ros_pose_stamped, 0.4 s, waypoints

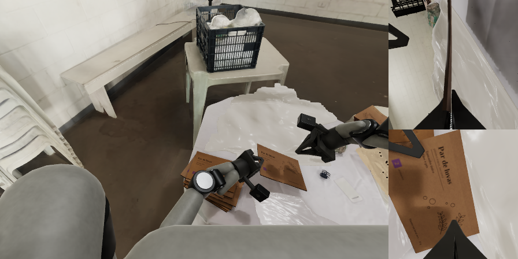R 449 -279 129, 22 48 -85, 91 -41 1, 0. L 442 -160 90, 50 -81 -30, 4 37 -93, 1. Base. Camera 65 58 630, 70 1 -72, 0 -100 -1
right_pose: {position: {x: 0.4486, y: -0.2786, z: 0.1293}, orientation: {x: -0.808, y: -0.521, z: -0.234, w: 0.148}}
right_gripper: {position: 0.0000}
left_pose: {position: {x: 0.4423, y: -0.1600, z: 0.0905}, orientation: {x: -0.131, y: 0.794, z: -0.548, w: 0.227}}
left_gripper: {position: 0.0008}
base: {forward: 0.0000, left: 0.0000, turn_left: 0.000}

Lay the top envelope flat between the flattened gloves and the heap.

right_pose: {position: {x: 0.4485, y: -0.2787, z: 0.1295}, orientation: {x: -0.807, y: -0.521, z: -0.234, w: 0.147}}
left_pose: {position: {x: 0.4407, y: -0.1700, z: 0.0845}, orientation: {x: -0.133, y: 0.796, z: -0.546, w: 0.225}}
left_gripper: {position: 0.0000}
